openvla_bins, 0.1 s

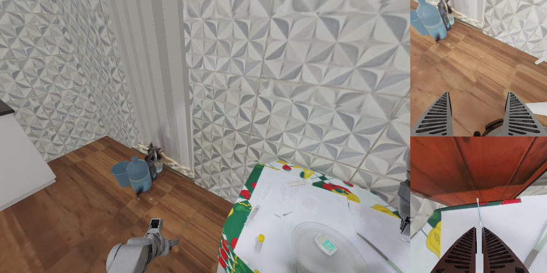R 755 356 625, 30 84 44, -59 53 -61, 12. L -190 499 788, 3 45 89, 100 -1 -2, 119. Base. Camera 692, 0 -84 -54

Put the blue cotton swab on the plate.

138 130 123 121 125 121 24 128 128 128 128 128 128 253 128 128 128
